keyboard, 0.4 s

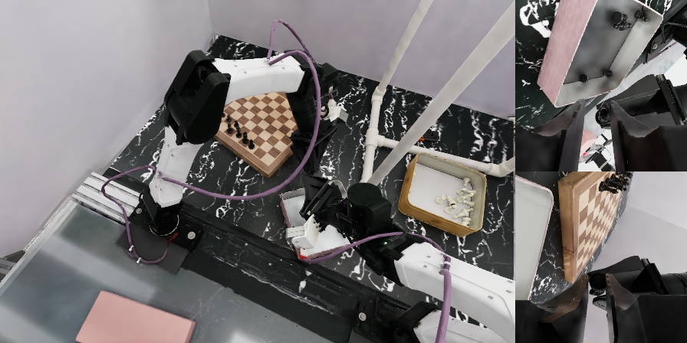R 124 591 305, -65 43 63, -43 -89 16, 17. L 141 592 353, 40 75 -53, 57 -65 -50, 24. Camera 712, 1 87 49, 100 -1 0

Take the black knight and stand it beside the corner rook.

R> f1 s1 x6 L> d1 f5 s6
